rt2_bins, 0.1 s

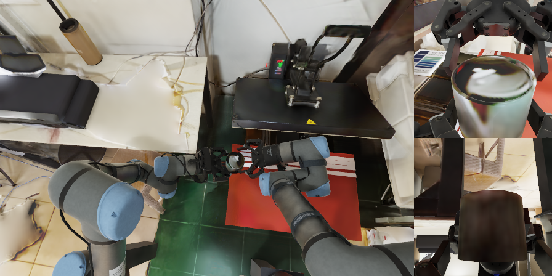R 453 -148 313, -12 88 -47, -99 -14 0, 87. L 451 -137 279, 25 -91 -35, -97 -26 0, 74. Camera 195 -122 1183, 36 12 -92, 14 -99 -7

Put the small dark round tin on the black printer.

0 131 113 133 128 127 128 0 126 137 132 128 128 129 156
